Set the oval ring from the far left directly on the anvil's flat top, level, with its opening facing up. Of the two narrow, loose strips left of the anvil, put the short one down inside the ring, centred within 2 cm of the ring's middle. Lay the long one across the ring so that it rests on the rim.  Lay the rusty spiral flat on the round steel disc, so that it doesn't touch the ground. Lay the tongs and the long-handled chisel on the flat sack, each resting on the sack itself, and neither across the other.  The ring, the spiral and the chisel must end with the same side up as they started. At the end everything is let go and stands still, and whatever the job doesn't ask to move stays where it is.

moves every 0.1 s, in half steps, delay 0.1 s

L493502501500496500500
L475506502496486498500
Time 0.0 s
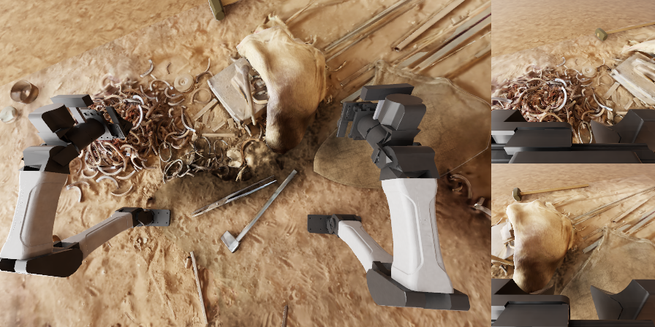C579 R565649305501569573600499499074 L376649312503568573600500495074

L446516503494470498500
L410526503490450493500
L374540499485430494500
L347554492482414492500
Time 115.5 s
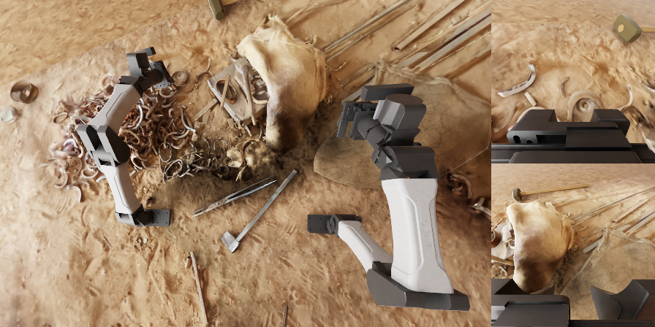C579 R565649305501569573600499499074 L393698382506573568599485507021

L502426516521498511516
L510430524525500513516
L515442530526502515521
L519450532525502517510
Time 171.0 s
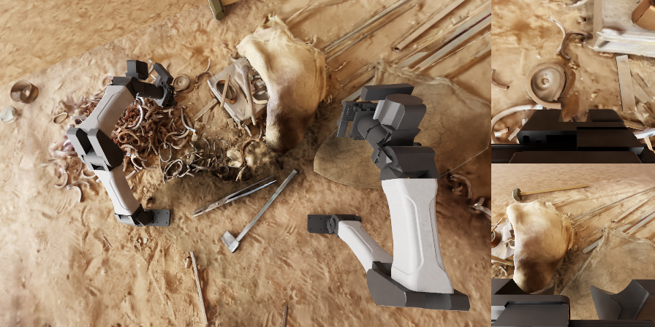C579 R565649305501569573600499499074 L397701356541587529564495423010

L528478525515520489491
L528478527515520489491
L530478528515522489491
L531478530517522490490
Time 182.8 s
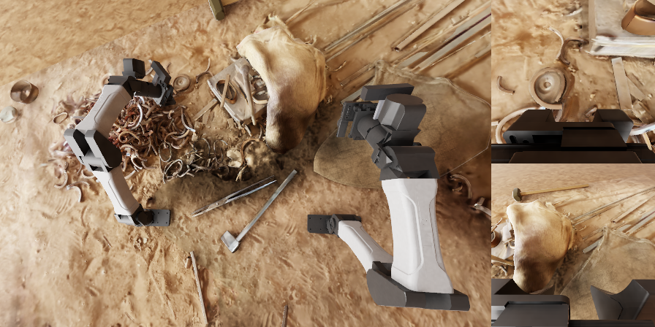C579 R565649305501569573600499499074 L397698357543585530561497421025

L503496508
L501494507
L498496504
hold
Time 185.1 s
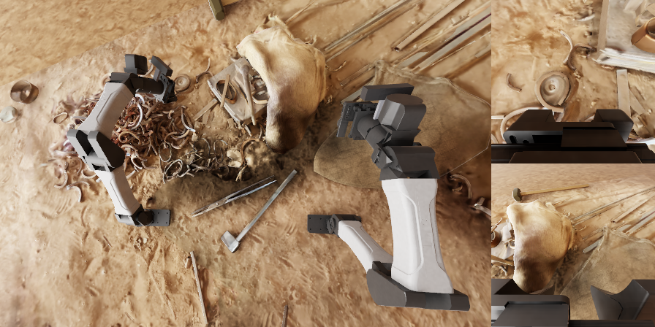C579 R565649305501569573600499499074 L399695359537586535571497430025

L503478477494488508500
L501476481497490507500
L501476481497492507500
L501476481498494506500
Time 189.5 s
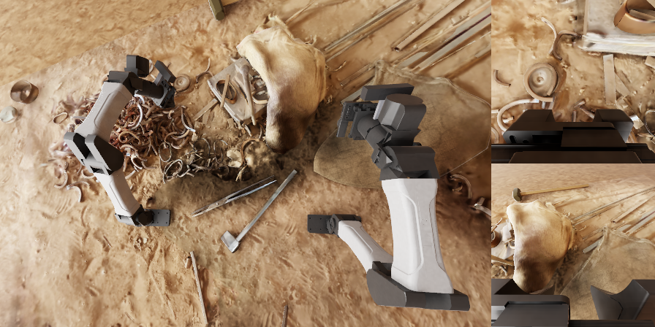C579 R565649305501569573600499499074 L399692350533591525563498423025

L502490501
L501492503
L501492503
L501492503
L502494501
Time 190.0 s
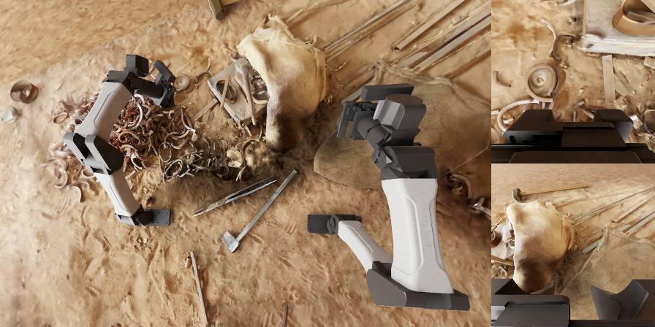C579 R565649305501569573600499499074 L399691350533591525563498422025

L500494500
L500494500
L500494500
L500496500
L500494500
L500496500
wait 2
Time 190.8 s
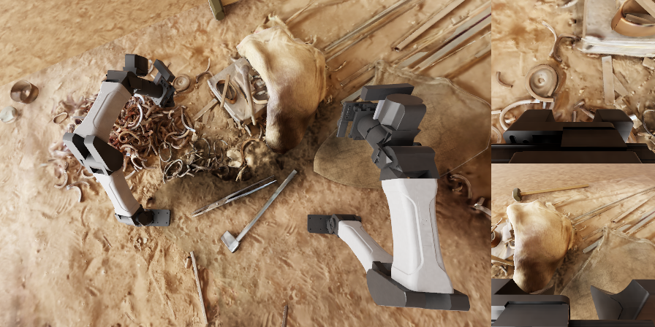C579 R565649305501569573600499499074 L399690350534591525563498422025

hold
L500504500
L501508498
L501514498
L499518497500500500495
L500522496500500500495
L499526497
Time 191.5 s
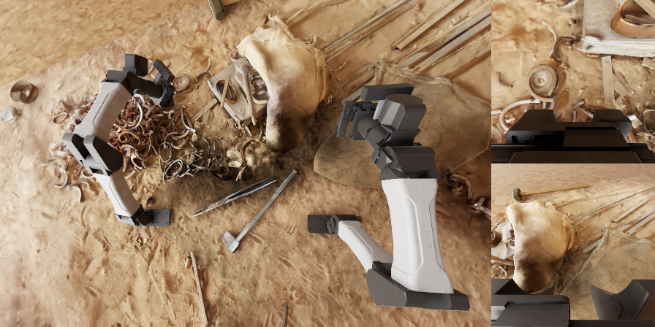C579 R565649305501569573600499499074 L399691350534591525563498422019

L499526502
L500524504
L500522504
L500522504
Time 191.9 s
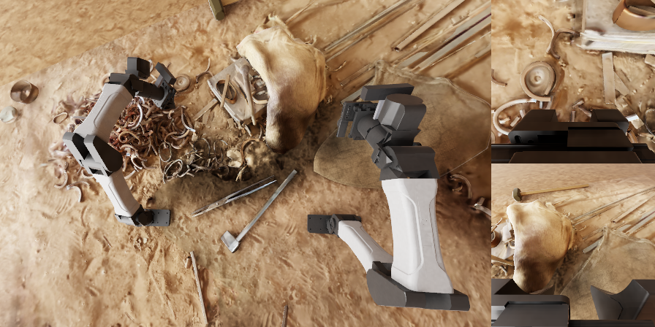C579 R565649305501569573600499499074 L399693349533591524563498422019

L500520504
L500520504
L500520504
L500520504
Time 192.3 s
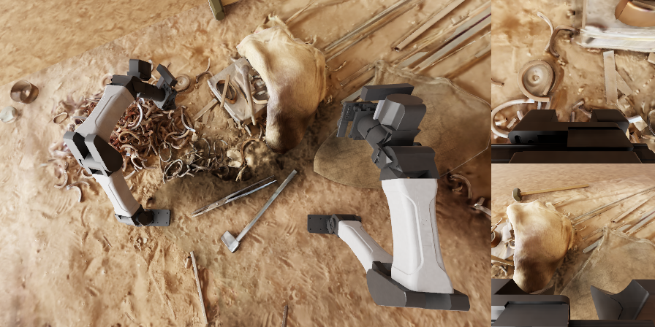C579 R565649305501569573600499499074 L399695349533591524563498422019

L500520506
L500524506
L500528504
L500532504
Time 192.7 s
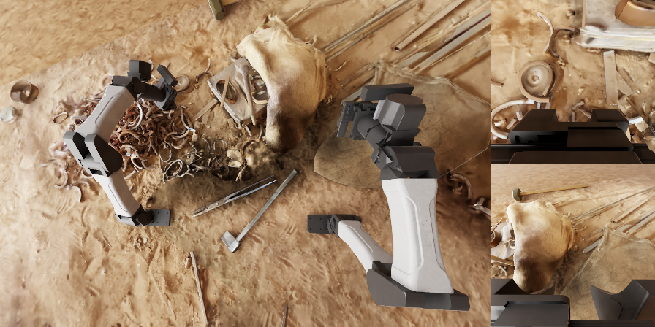C579 R565649305501569573600499499074 L399696349534591525563498422019

L498534504
L497532503
L494530504
L492528503
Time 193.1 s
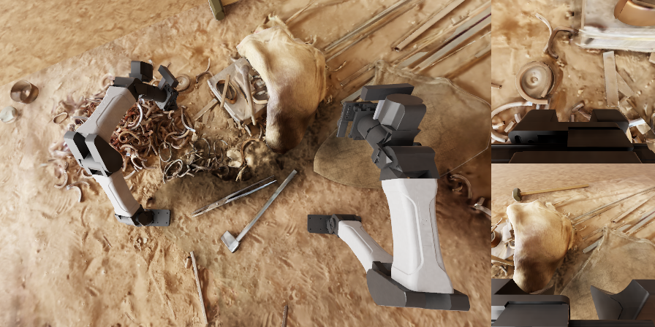C579 R565649305501569573600499499074 L400697349534590526562499422019

L493528501
L492528503
L492528503
L493528501
L493526501
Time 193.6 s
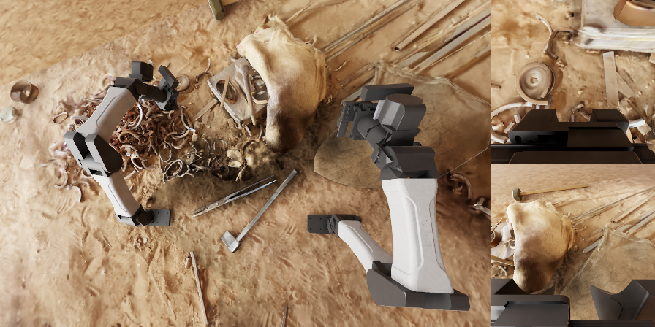C579 R565649305501569573600499499074 L400697349535590526562499422019

L500500500500500500500
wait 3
L497504501
L496508500
L495510502
L497514503497498501500
L495516502
L495520502
L495520502
L495520502
L495520502
L495520502
L495520502
L495520502
L495518502
L495518502
L495518502
L497518503
L497508501
L497500501
L499492502
L500486500498498504500
L499484502501498507500
L499482502503498512500
L499482502507498514500
L495480502508496517500
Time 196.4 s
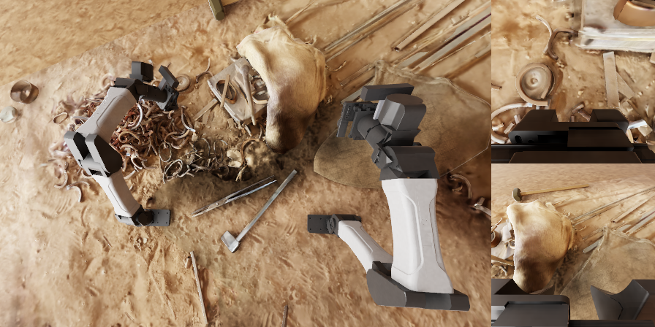C579 R565649305501569573600499499074 L400697349534590527562500422019

L497480503509496519500
L497476503511498520500
L497474501512498518500
L500472500515498517500
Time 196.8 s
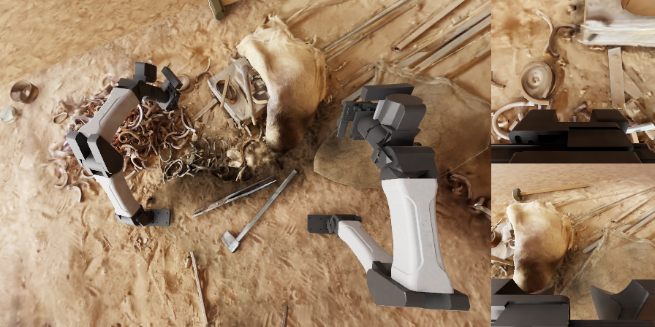C579 R565649305501569573600499499074 L399698350526592529563507422019

L500470500515498515500
L503468499513500516500
L503464497511500515500
L504464495511500515500
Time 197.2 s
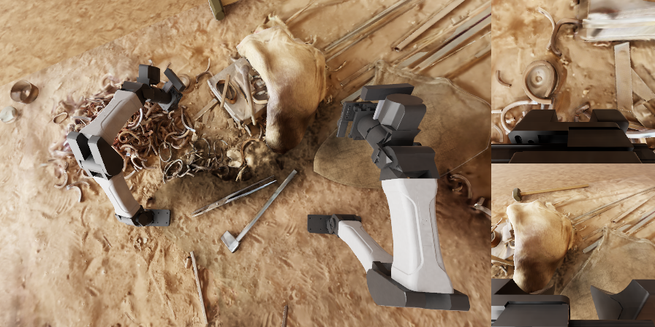C579 R565649305501569573600499499074 L399699351519592534562515423019

L505462493511500511500
L507460494508500508500
L507458494507502503500
L506456496507502503500
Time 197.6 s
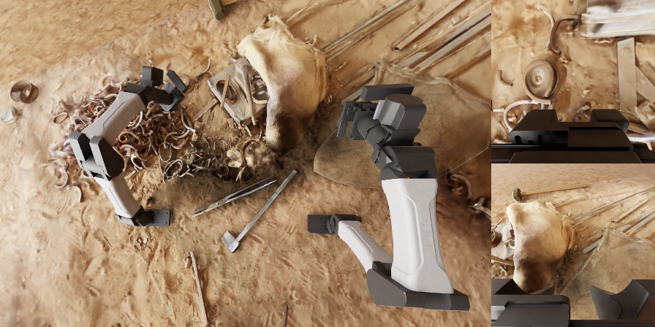C579 R565649305501569573600499499074 L398700350515592536562519424019

L507458494506502502500
L506458496506502502500
L506462496
L504476495
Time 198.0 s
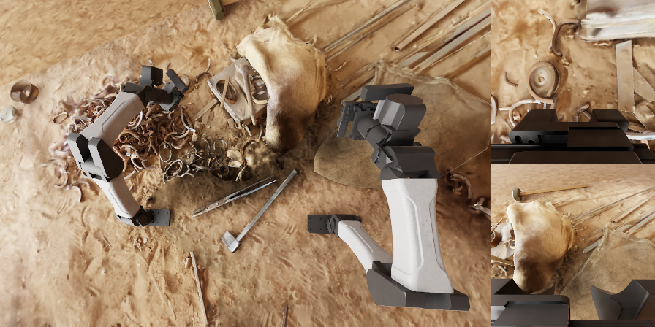C579 R565649305501569573600499499074 L399697351514591538561522424019

L499492493
L497504492
L498506495
L498504499
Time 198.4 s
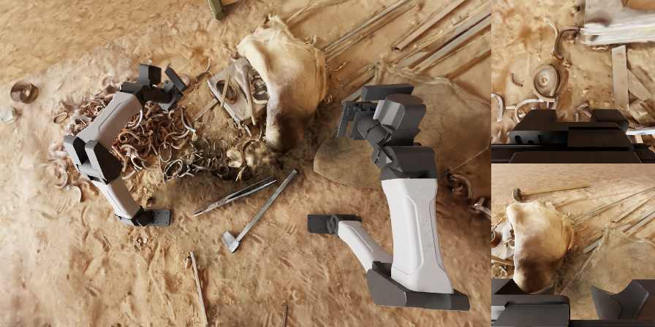C579 R565649305501569573600499499074 L399694350514591539561523424019

hold
L500502504
L501500507
L501500507
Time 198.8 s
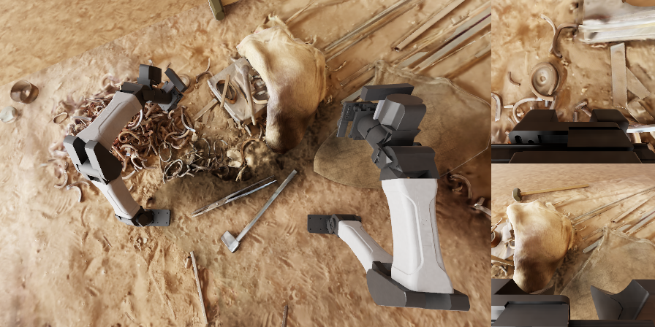C579 R565649305501569573600499499074 L399694349514592538561522424019

L501502507
L501506503
L500508500
L500508500
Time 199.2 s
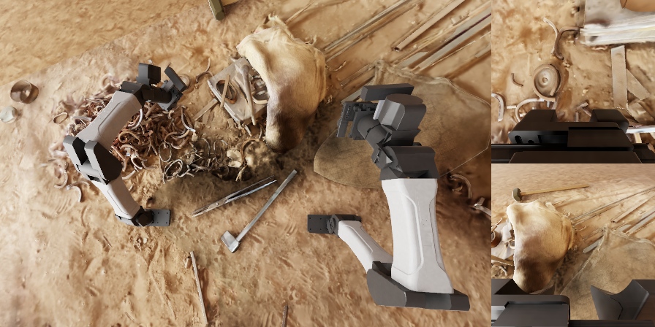C579 R565649305501569573600499499074 L399693350514591539561523424019

L500508500
L500508500
L500508500
L500508500
L500508500
L500512500
L500516500
L500518500
L500520500
L500522500
L500524500
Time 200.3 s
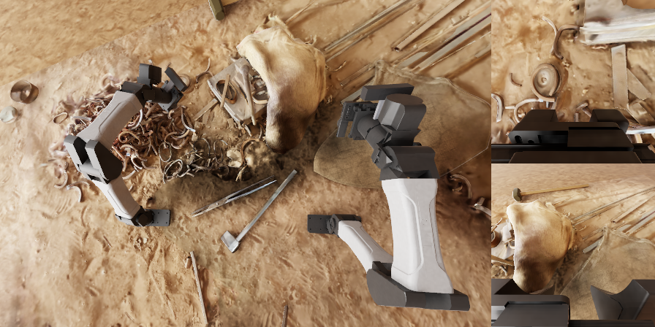C579 R565649305501569573600499499074 L399694350514591538561523424019

L499530497
L499534493
L498536490
L497536492
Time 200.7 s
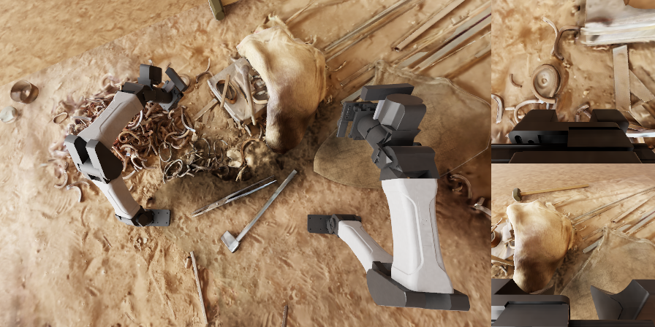C579 R565649305501569573600499499074 L399695351514591539561523424019

L499534493
L498534495
L498528495
L498524495
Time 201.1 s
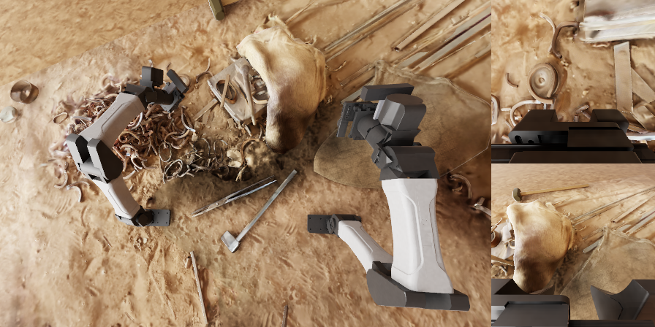C579 R565649305501569573600499499074 L399697350514591539561523424019

L498522495
L499520493
L499520493
L497520492
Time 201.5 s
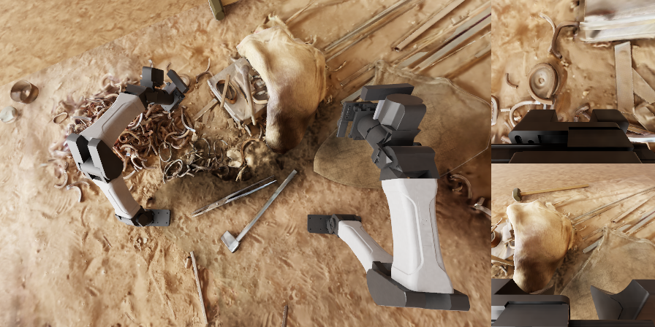C579 R565649305501569573600499499074 L399698351514591539561523424019

L499516493
L500510496
L500504500
hold
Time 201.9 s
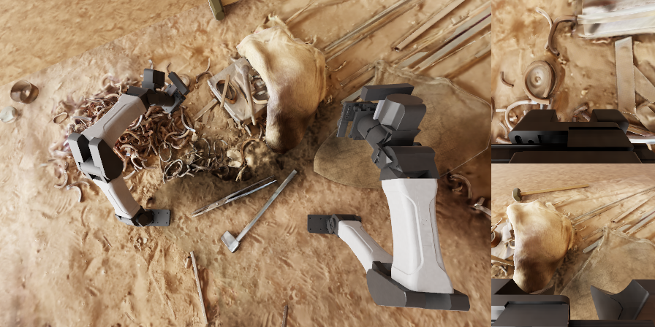C579 R565649305501569573600499499074 L399700350514591538561523424019

hold
hold
L501502498500500500482
L500500500500500500482
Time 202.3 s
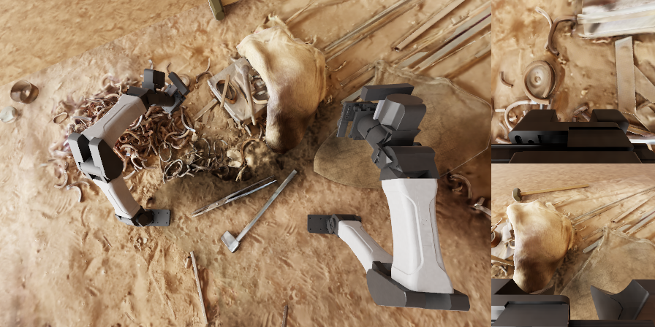C579 R565649305501569573600499499074 L399700350514591539561523424014

L500502496498498499492
L500502496498498499493
L500502496498498499493
L500502496
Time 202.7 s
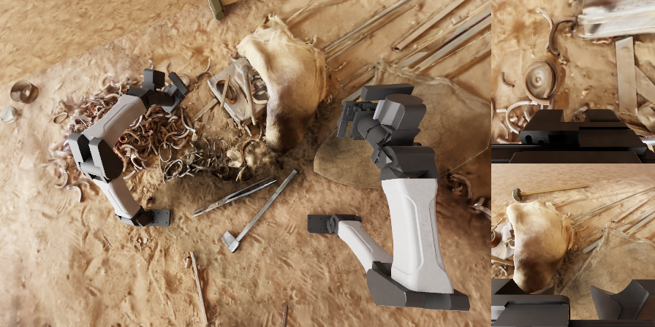C579 R565649305501569573600499499074 L399700350514591539561523424008

L500502496
L500502496
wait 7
L501494498
L501488498
L501482498
L500476500
L502470501
L506464502
L508460508
L513456516
L515460521507502499493
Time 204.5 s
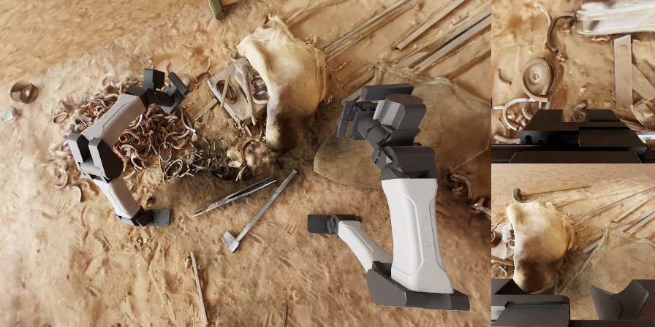C579 R565649305501569573600499499074 L399699348513592536562521424008

L513466521507504499493
L513472516507504499493
L512472518507504499493
L514472519507504499493
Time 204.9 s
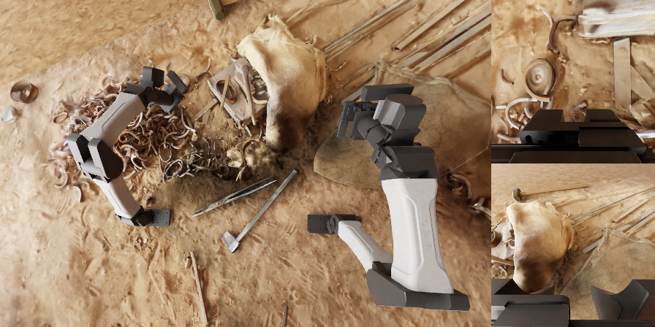C579 R565649305501569573600499499074 L399698349513592536562520424008

L514472519507504499493
L512474518507504499493
L508484512
L502494505
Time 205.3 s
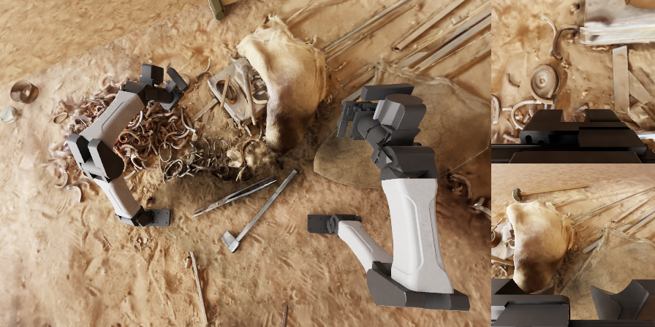C579 R565649305501569573600499499074 L401695351514591538562522424008

hold
hold
hold
hold
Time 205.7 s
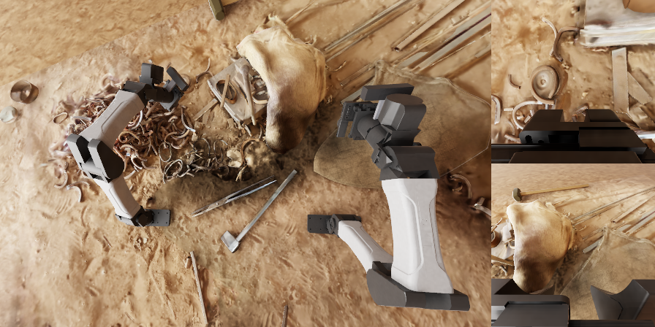C579 R565649305501569573600499499074 L401695351514591538561522424008

L500498504502504501493
L502498505502510501493
L505496509502512501493
L507496509502514501493
L509496510502516501493
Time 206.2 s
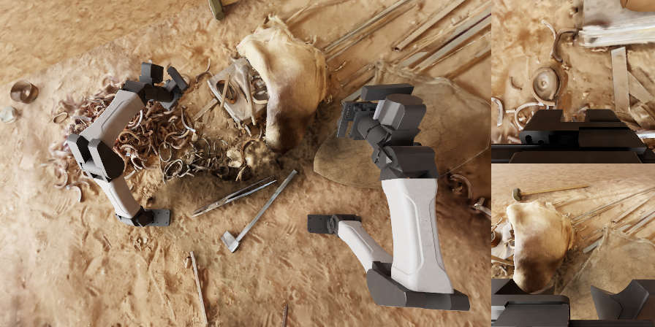C579 R565649305501569573600499499074 L401694352514591539559524423008

L510498507502516501493
L511500505500516500493
L511500505501516498493
L512500507501518498493
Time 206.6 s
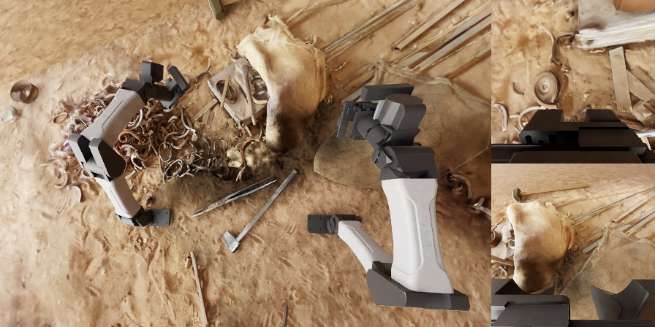C579 R565649305501569573600499499074 L401694353516591539553525419008

L512500507501518498493
L509498508501516498493
L508498506501516498493
L507500505501516498493
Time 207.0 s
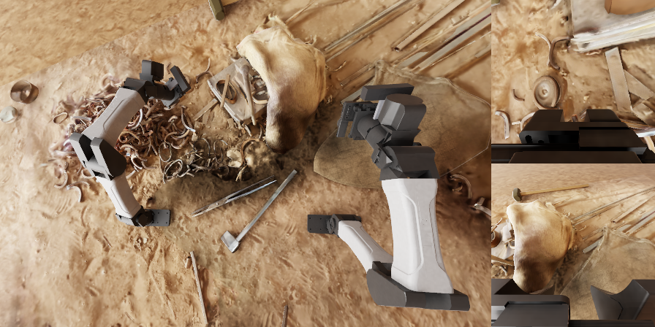C579 R565649305501569573600499499074 L402694355518591538547526416008

L506500507501516498493
L505502509501516498493
L502502510501514498493
L501500509501514498493
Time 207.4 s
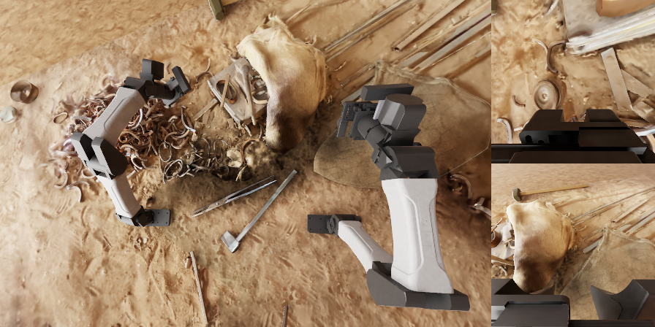C579 R565649305501569573600499499074 L403694356521590537541527413008

L501500509501514498493
L501500509501514498493
L501502509503514499493
L498502510501514498493
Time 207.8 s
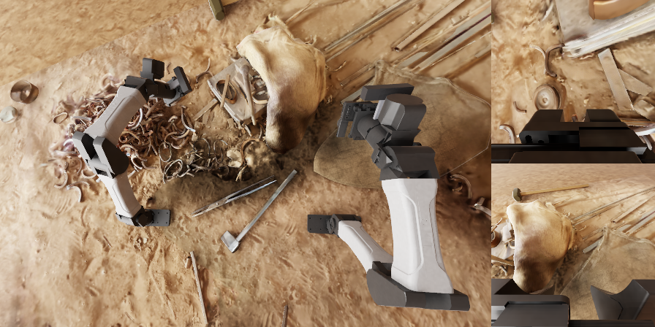C579 R565649305501569573600499499074 L404694357523590537535528410008

L496502509501514498493
L495502511501514498493
L493502510501514498493
L493502510501512498493
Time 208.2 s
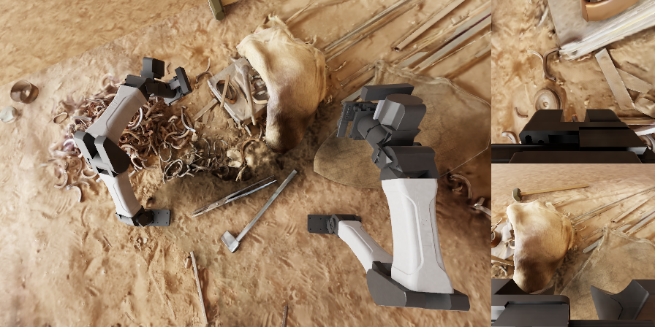C579 R565649305501569573600499499074 L405694358525590536528528408008

L493500510501512498493
L492500508501510498493
L493500506501506498493
L492500503
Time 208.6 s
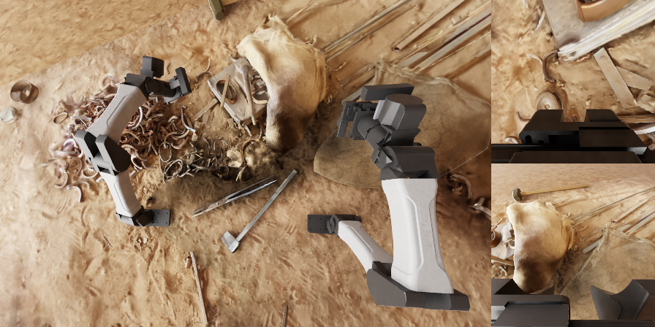C579 R565649305501569573600499499074 L405694360527590535523529407008

L493500501
L493502501
L493502501
L493502501
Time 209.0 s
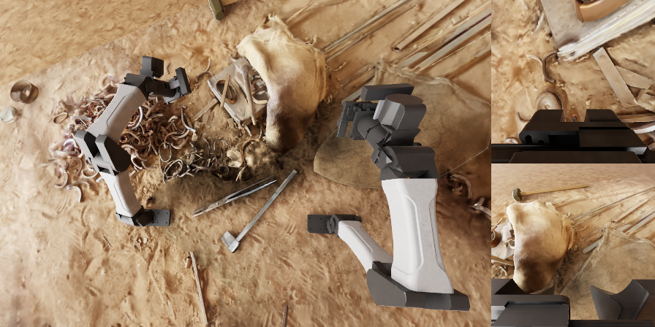C579 R565649305501569573600499499074 L405694360528590535522529407008

L494502500
L498502499
hold
hold
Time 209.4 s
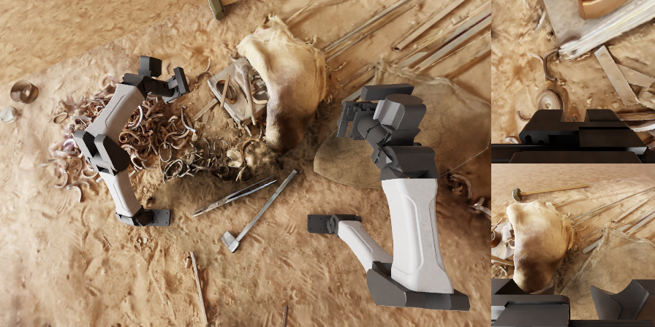C579 R565649305501569573600499499074 L404694360528589535523529407008

hold
L503506499
L501510498
L501514498
L503518499
L502518501
L502516505
L502518505
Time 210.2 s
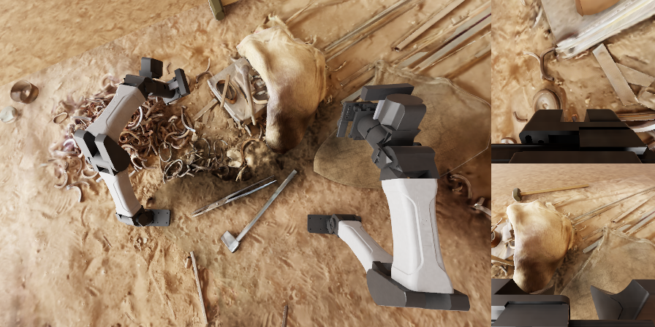C579 R565649305501569573600499499074 L404696359528590533523528407008

L504518506
L504520506
L504520506
L502522505
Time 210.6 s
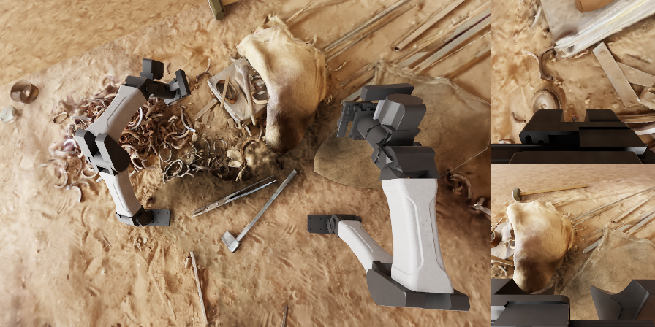C579 R565649305501569573600499499074 L404697359528590534523528407008

L503526503
L504524502
L503518503
L502514505
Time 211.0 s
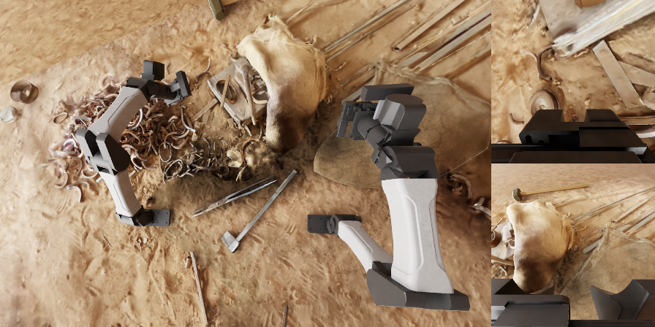C579 R565649305501569573600499499074 L404699359528590534523528407008

L502512505
L503512503
L503512503
L502512501
L500510500
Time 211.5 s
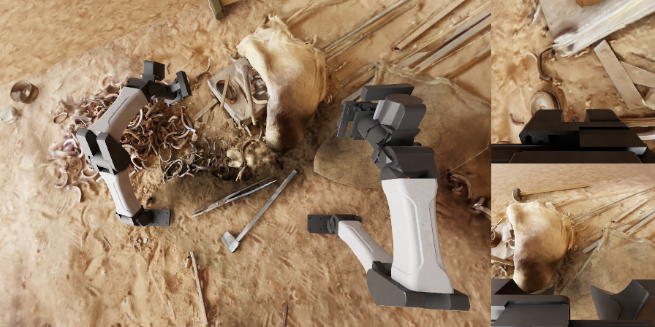C579 R565649305501569573600499499074 L404699360528589535523529407008

L500504500
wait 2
L498504499
L498508499
L498508499
L498506499
L499506497
L501506498
L501506498
L501506498
L499506497
L498506499
L498506499498500499514
L501506498498500499512
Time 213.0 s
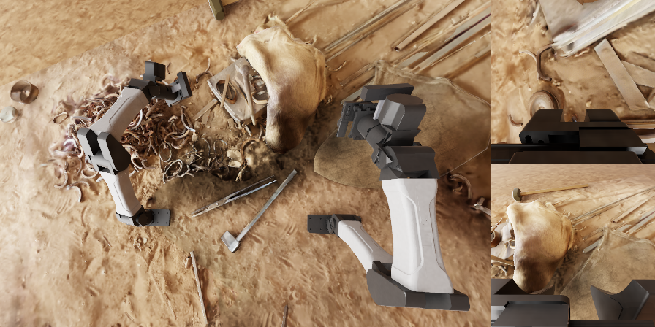C579 R565649305501569573600499499074 L404700360528589535523529407008

L501506498498500499512
L500504494
L500504496
L500504496
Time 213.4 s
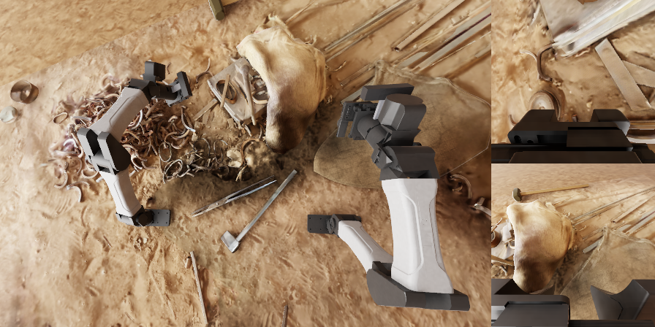C579 R565649305501569573600499499074 L404700361529589535523530407020

L500504496
L500504496
L500504496
L500504496
L500504496
L502504496
L502504496
L502504496
L500504496
L500504496
L500492496
L500480496
L502470496
L501458498
L501446498
L500436500
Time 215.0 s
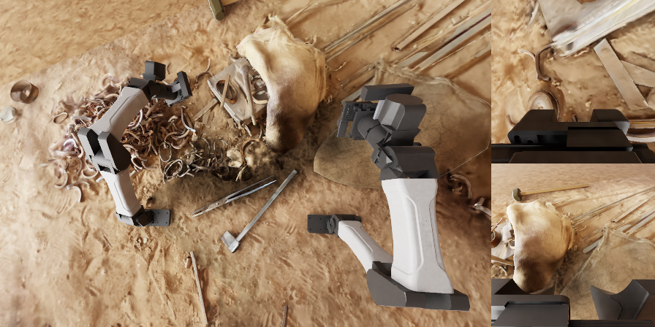C579 R565649305501569573600499499074 L404700360529590533522528406020

L502426501
L502424501
L503418497
L503412497506498500500
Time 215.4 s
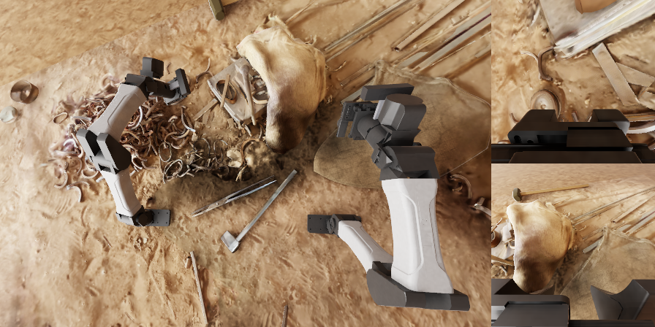C579 R565649305501569573600499499074 L404697359528591532522526406020

L505406493507498499500
L505400493509498499500
L507400490509498499500
L510394491511498500500
